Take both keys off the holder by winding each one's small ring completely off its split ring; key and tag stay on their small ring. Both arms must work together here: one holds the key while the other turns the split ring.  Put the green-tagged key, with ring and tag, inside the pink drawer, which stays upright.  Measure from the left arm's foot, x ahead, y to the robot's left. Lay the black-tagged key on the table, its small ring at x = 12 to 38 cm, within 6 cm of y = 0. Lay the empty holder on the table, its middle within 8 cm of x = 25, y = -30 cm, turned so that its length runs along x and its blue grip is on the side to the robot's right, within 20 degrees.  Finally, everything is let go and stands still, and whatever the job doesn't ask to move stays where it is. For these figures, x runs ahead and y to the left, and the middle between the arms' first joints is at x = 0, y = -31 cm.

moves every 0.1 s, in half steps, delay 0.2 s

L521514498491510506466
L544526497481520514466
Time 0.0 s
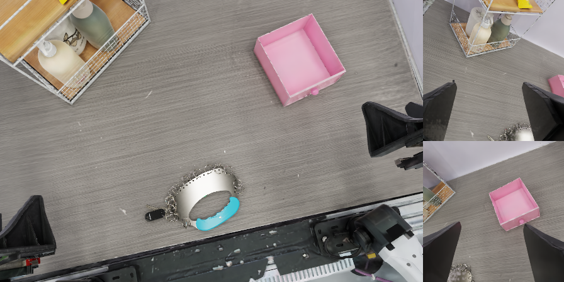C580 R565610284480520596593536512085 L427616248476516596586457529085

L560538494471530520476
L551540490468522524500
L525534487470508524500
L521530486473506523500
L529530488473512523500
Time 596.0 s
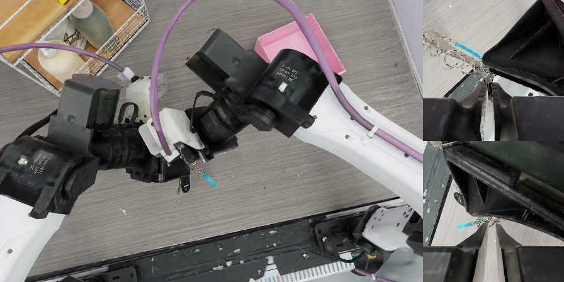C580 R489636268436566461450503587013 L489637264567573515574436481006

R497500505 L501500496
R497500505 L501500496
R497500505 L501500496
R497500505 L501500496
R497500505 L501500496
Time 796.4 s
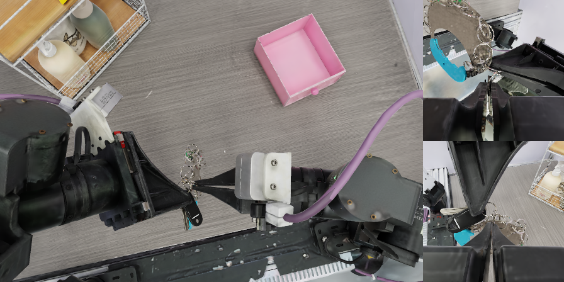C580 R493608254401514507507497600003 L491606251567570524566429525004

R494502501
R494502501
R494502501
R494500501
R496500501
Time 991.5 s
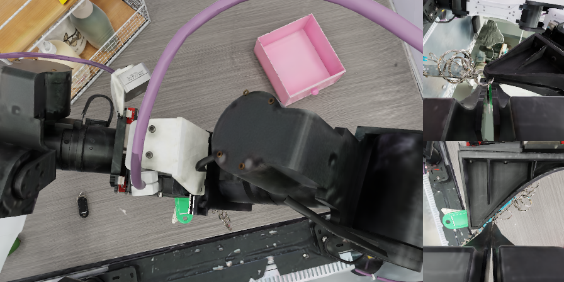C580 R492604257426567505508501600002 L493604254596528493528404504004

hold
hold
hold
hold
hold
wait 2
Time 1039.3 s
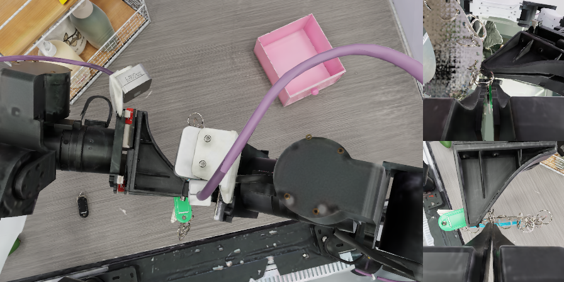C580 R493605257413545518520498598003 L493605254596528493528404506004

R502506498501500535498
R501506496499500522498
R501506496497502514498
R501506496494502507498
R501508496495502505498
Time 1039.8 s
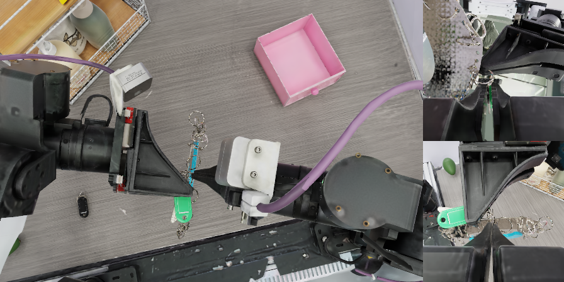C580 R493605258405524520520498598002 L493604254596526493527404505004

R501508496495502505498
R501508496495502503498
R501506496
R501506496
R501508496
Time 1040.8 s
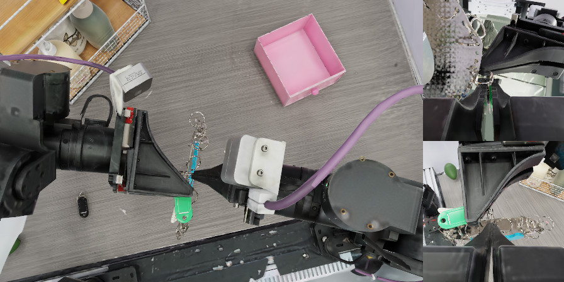C580 R493605257404521520521500598002 L493604254596526493527404505004

R502506498
R502506498
R502506498
R502506498
R502506500
R500504500
R500504500
R500504500
R500504500
R500504500
R500504500
R502504500503498507498 L500502502501500506497
R502506500503498517498 L500502502503500513497
R502506500506498528498 L500502502504500521497
R502498500508500539498 L497498504507500526497
R500496502507500544498 L495494505509500526497
R498496502507500546498 L493496505511500527497
R497496504505500542498 L493496505509500524497
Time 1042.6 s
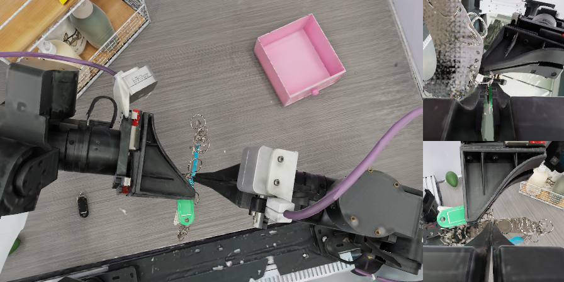C580 R494607257403512520520499598002 L494606253593535492535407505004

R499494504504500538498 L492494507508500522497
R502492502502500527498 L495492505507500514497
R502490502501500516498 L497492505505500507497
R504492503498500508498 L497494505
R503492505 L496492507
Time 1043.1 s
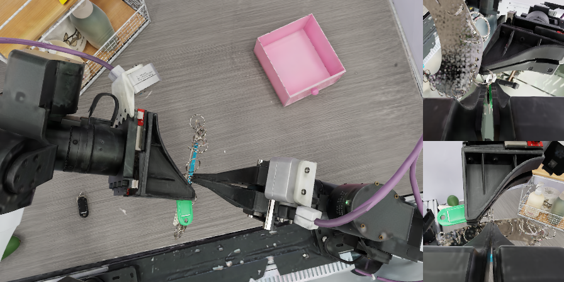C580 R493607257403487520521499598002 L493606253586550493550414502004

R503494505 L496492507
R503494505 L496492507
R503496505 L496496507
R503500505 L496500507
R502502502 L497502505
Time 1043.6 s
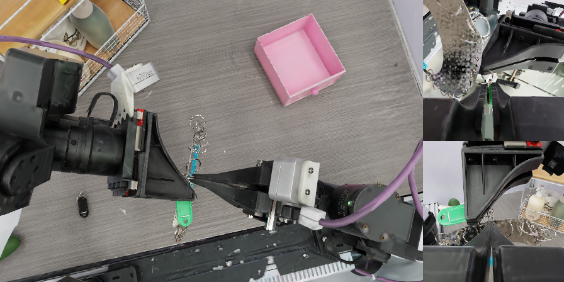C580 R493606257403484520520500598002 L493605253586551494551414500004

L497502505
hold
hold
hold
hold
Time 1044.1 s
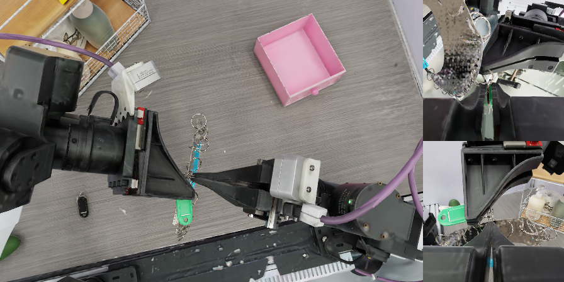C580 R493606257403484520520500598002 L493605253586551493551414500004

hold
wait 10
R500502500502500509498
R500502500503500515498
R500502500507500526498
R498500500507498534498
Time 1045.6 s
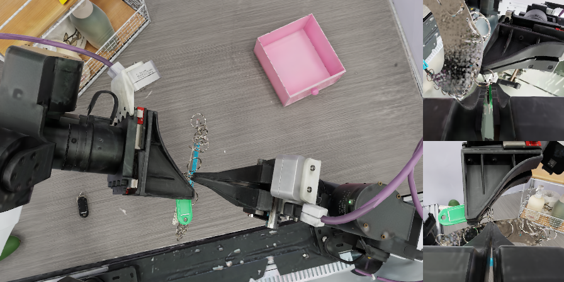C580 R493607257404483520521500598002 L493606253586551494551414500004

R496500499508498539498
R496496499507498542498 L502496498
R498490498506498540498 L502496498
R498490498505498536498 L503496496
R501492496503498523498 L503494496
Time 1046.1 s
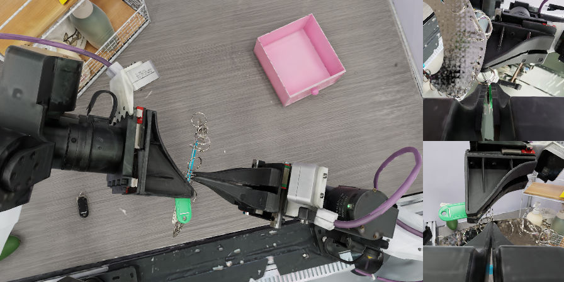C580 R494608257408465520521499598002 L493606254585552494552415500004

R501492496503498515498 L505494495
R501492494500498508498 L505494495
R499494496501498506498 L503494496
R499496496 L500496498
R497496495
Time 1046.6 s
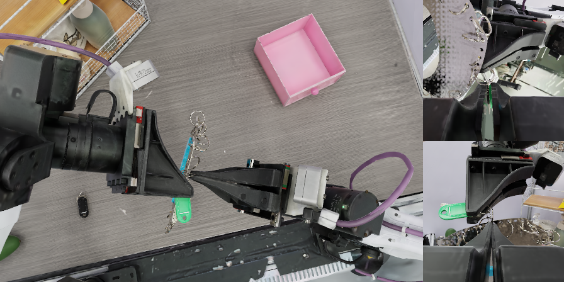C580 R493607258414453518521499598002 L493606254586551494551414500004

R499498496
R499498496
hold
hold
hold
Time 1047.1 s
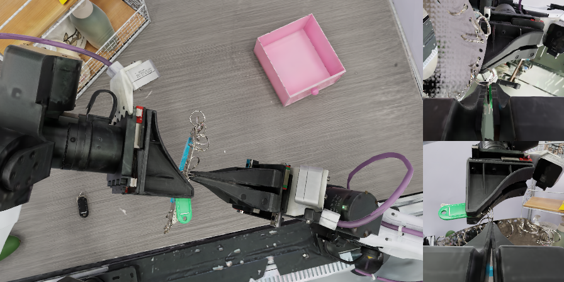C580 R493607257414451518521499598002 L493605254586550494551414500004

hold
R498500500500498500514
R498500500500498500509
R498500500500498500507
hold
R499504504
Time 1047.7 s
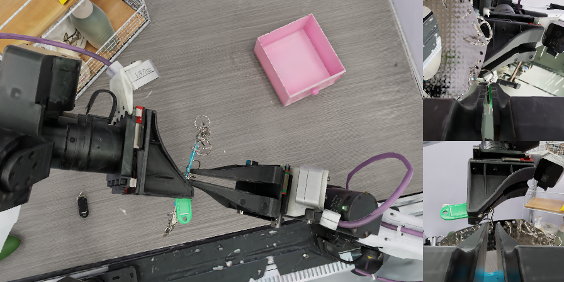C580 R493607257415451517520500598012 L493605254586550494550414500004

R499504504
R499502504
R501500504498502489500
R501500504496502481500
R499500506492502470500
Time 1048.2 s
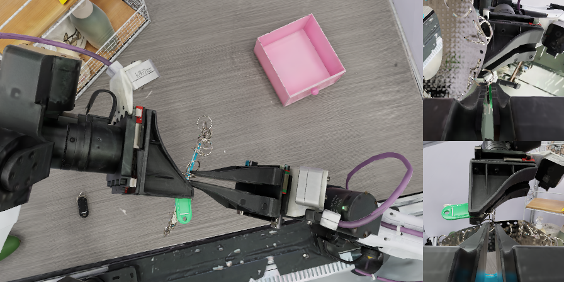C580 R493607257415451517519500598011 L493605254586550494550414500004

R496496507491504463500
R494494509493504458500
R494500509491504453500
R496508509491504447500
R498514510492504443500
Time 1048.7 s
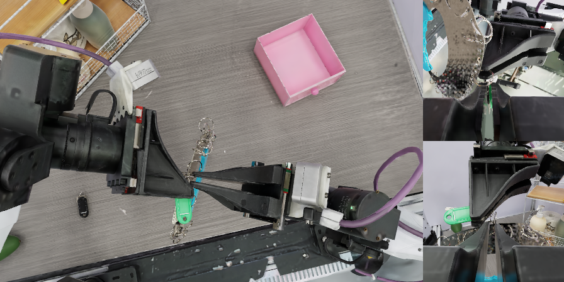C580 R493605256408465518519502598011 L493605254586550494550414500004

R500514508492502441500
R505514507492502439500
R507512506492502439500
R507512506492502439500
R507510506492502441500
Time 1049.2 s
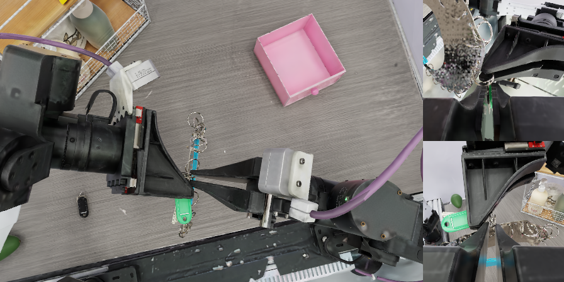C580 R492605257402496520520503598011 L493605254586550494551414500004

R509506504494502443500
R512502502493502445500
R512498501495502446500
R512496501497500448500
R512494501497500448500
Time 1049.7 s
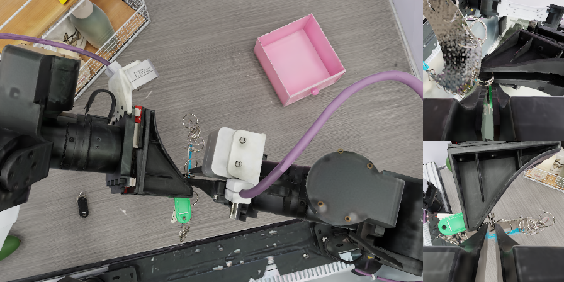C580 R491606257407532518521504598011 L493605254586551494551414500004

R512492501498500453500
R510490500497500456500
R510488502498500461500
R508488502500498463500
R508486502501498467500
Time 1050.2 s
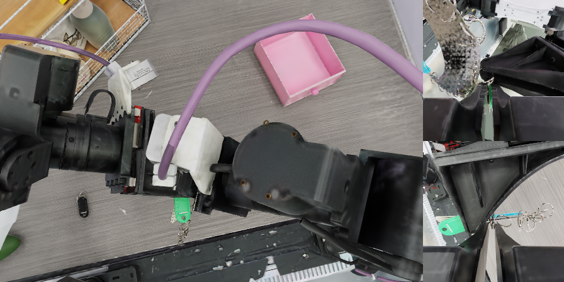C580 R492607257421560516522504597011 L493606254586551495551414501004

R506486501502498472500
R505486503504498482500
R504486503506498493500
R504486503506496499500
R502484502508496502500
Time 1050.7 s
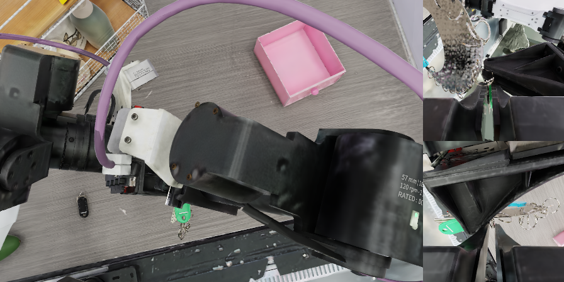C580 R492607257438577512524504597011 L493606254586551495551414501004

R502484502508496502500
R502484502507496504500
R502486502505498503500
R502490502
R502490502
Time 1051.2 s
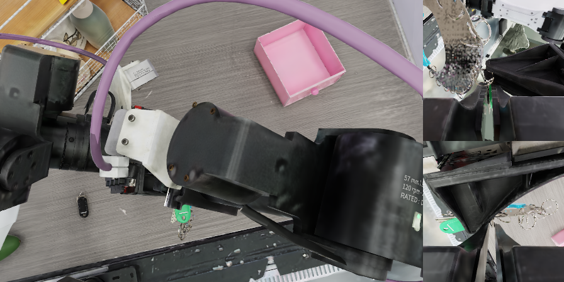C580 R492606257438577512522502597011 L493605254586551495551414501004

R502494500
hold
hold
hold
hold
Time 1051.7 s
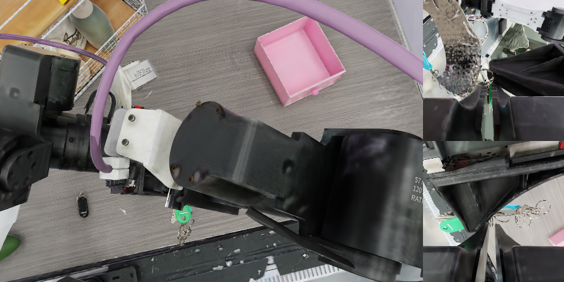C580 R492605258437576514522501598011 L493605254586551494551414501004

hold
hold
hold
hold
hold
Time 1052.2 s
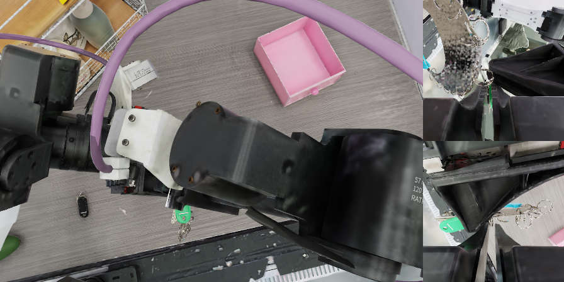C580 R492605257437577514522501598011 L493605254586551494551414501004

hold
hold
hold
hold
hold
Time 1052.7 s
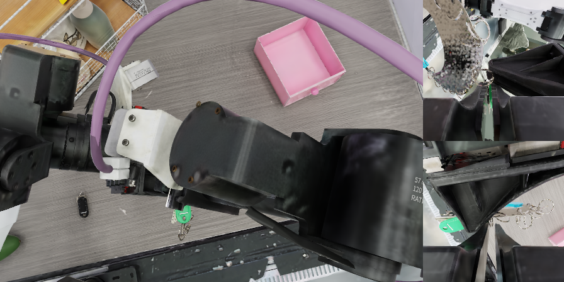C580 R492605257437577513522501598011 L493605254586551494551414500004

hold
hold
hold
hold
hold
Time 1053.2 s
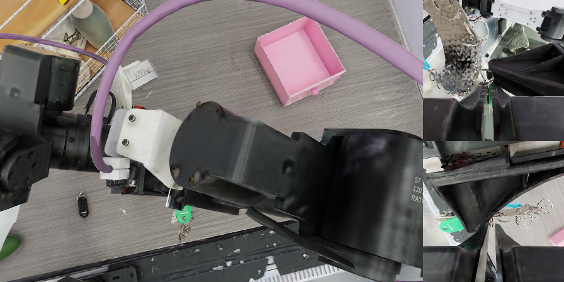C580 R492605257437577513522501598011 L493605254586551494551414500004

hold
hold
hold
hold
hold
hold
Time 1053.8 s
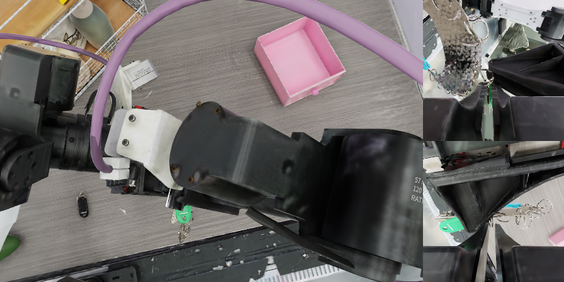C580 R492605257437577513522501598011 L493605254586551494551414500004

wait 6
R500500500500500500489
R498500500500500500489
R498500500502500500495
hold
hold
hold
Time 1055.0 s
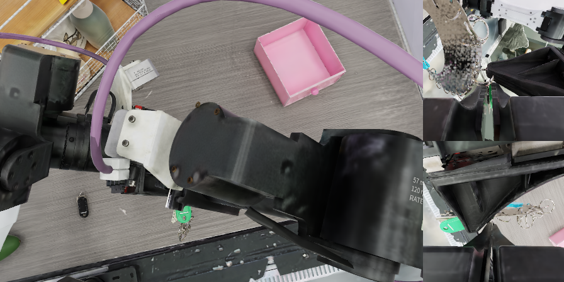C580 R492605257437577513522501598002 L493605254586551494551414500004

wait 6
R498500502502500511498
R498500502504500519498
R498500502506500530498
R500500502507500536498
R497500504507500542498
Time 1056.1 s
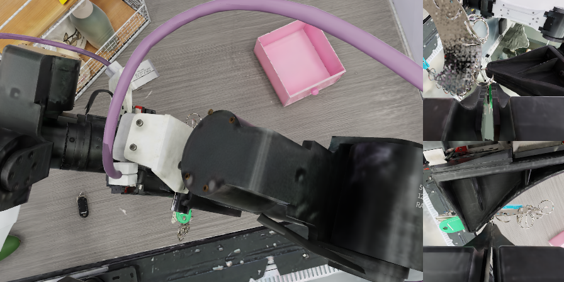C580 R493606257433573515522500598002 L493605254586551494551414500004

R495500503509500547498
R493500505509500547498
R491500506506500548498
R491500506507500546498
R491500504505498544498
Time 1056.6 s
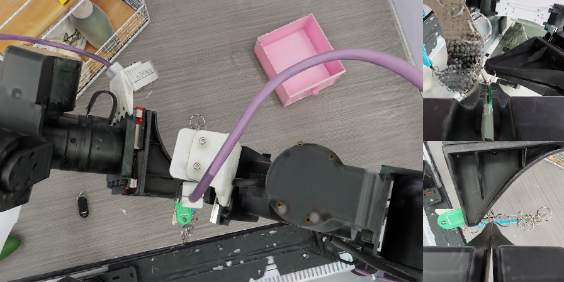C580 R494606257415549520522498597002 L493605253586551494551414501004

R491500504504498540498
R491502506503498533498
R489500504499498522498
R489500504498498512498
R491500504
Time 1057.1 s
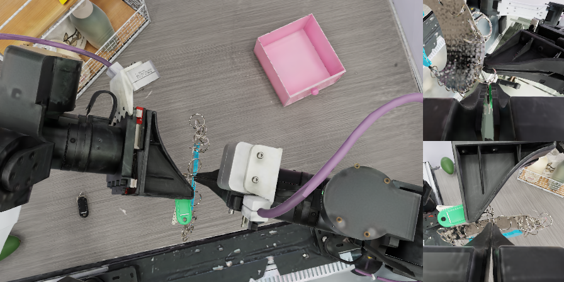C580 R494606257405524522522498597002 L493605253586551494551414500004

R491500504
R491500504
R491500504
R491500502
R491502502
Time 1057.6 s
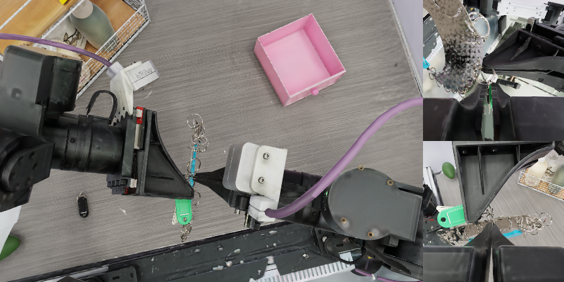C580 R494606257405521522522499597002 L493605253586551494551414500004

R495500503
hold
hold
hold
hold
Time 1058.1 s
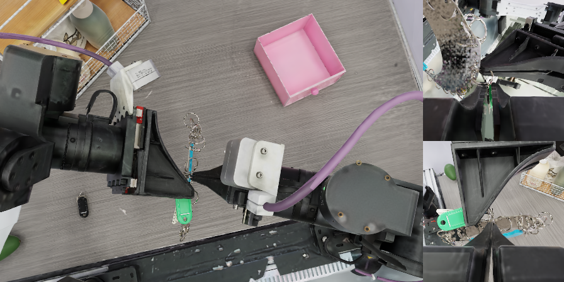C580 R493606257404521521521501598002 L493605254586550494550414500004

hold
hold
hold
hold
hold
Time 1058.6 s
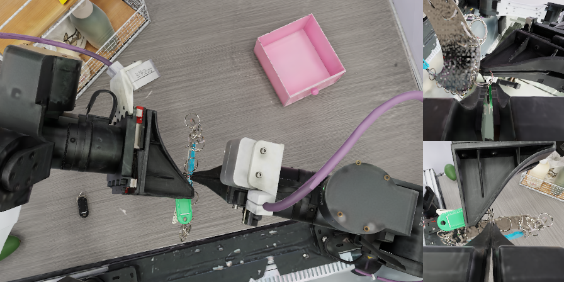C580 R493606257404521521521501598002 L493605254586550494550414500004

hold
hold
hold
hold
hold
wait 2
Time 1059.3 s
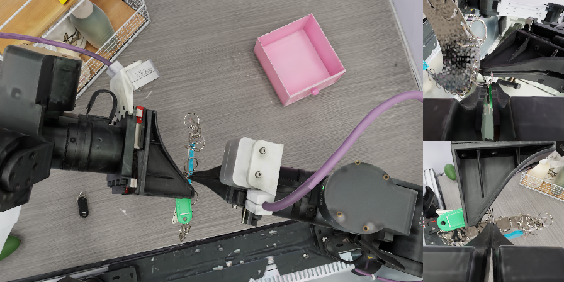C580 R493606257404521521521501598002 L493605254586551494551414500004

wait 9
R500500500502500509498
R500502500505500517498
R500502500508500528498
R502500498508500539498
R502498498509500545498
R500498498510500549498
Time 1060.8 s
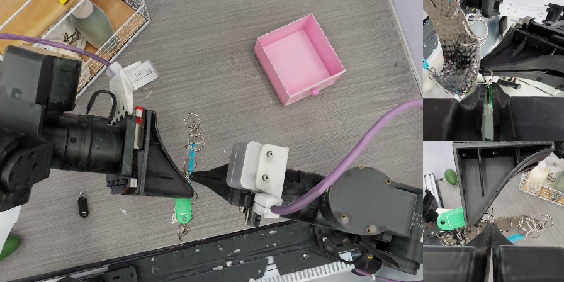C580 R492607257403515521521500598002 L493606254586551494552414500004

R500498498510500551498
R500498498510500551498
R502498498508500549498
R502498498508500549498
R502498498507500542498
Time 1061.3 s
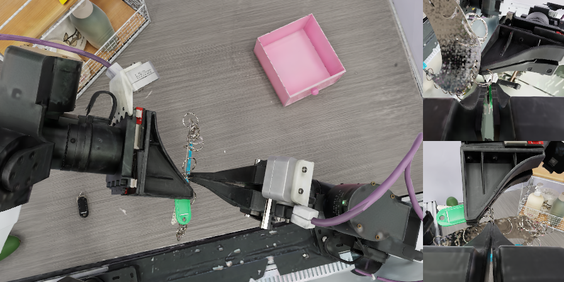C580 R492607257404484521521499598002 L493606253585552494552414501004

R504496499506500540498
R507494497504498528498 L504498501
R509496496501498516498 L504498499
R509496496500498510498 L504498499
R507498495499498506498 L505498497
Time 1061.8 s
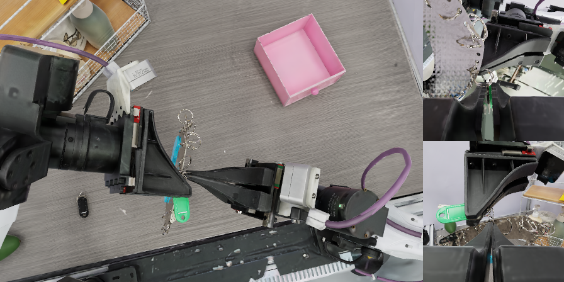C580 R491608258409463520522499598002 L492606254585552495552415501004

R507500495 L503500496
R505500495 L503502496
R505502495
R505502497
hold
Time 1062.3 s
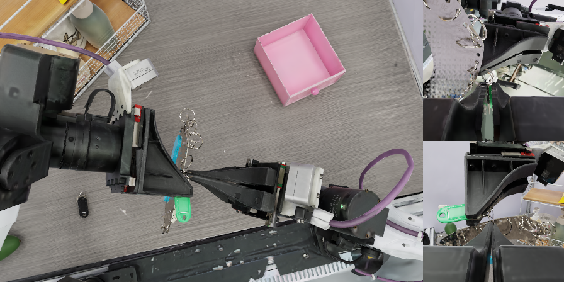C580 R492607258411460520522499598002 L493605254586550494550414500004

hold
hold
hold
R500500500500500500514
R500500500500500500509
R500500500500500500507
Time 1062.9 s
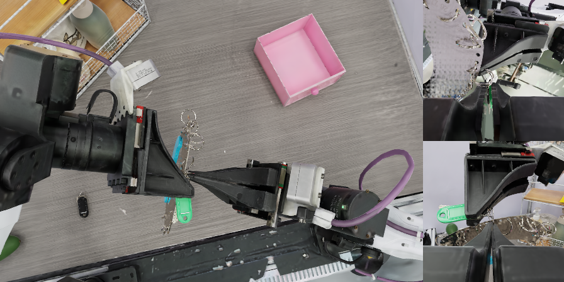C580 R492607258411459520522500598002 L493605254586550494550414500004

hold
hold
R500504500
R498506500
R498504500498500489500
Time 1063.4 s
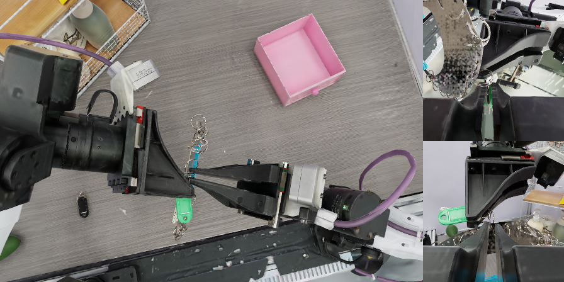C580 R492607257411458520522500598011 L493606254586550494550414500004

R498504500496500481500
R498502500494500470500
R493500503492500461500
R491498504491500457500
R491506504490502451500
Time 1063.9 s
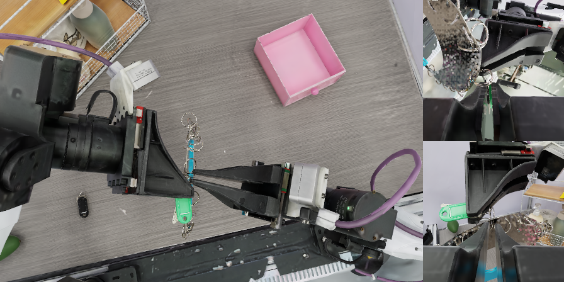C580 R493607257409465520521501598011 L493605254586550494551414500004

R493516503491502447500
R495520503490502443500
R498518502490500441500
R500516500490500439500
R498516502490500439500
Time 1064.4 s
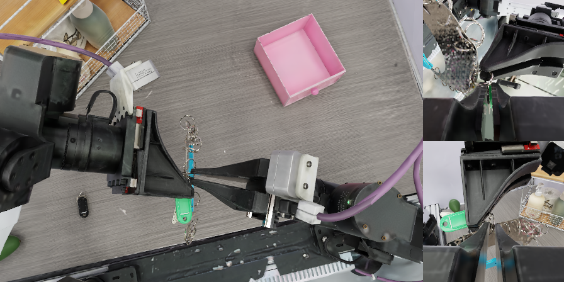C580 R492605257403487522522502598011 L493605254586550494551414500004

R500518500490500439500
R500516500490498441500
R502512498492498443500
R505508495494498443500
R507504495493498445500
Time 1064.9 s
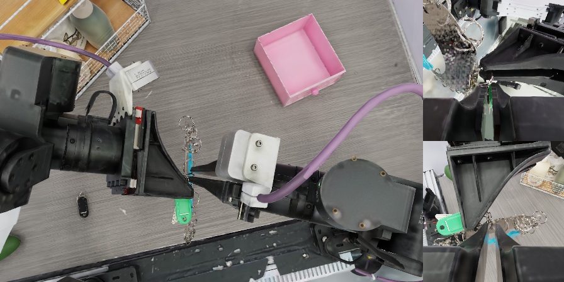C580 R492606258405522521523503597011 L493605253586551494551414500004

R507504495495498448500
R505502495494496452500
R505500495495496456500
R505500495497496458500
R505498495498496463500
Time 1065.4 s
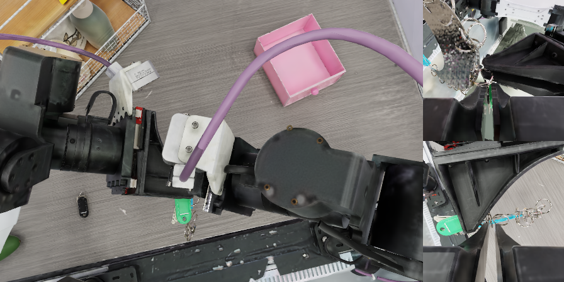C580 R492606258417553518523504597011 L493606254586551494551414500004

R505498497499496465500
R503498496501496476500
R503498496503496486500
R503498496505496495500
R501496496505496497500
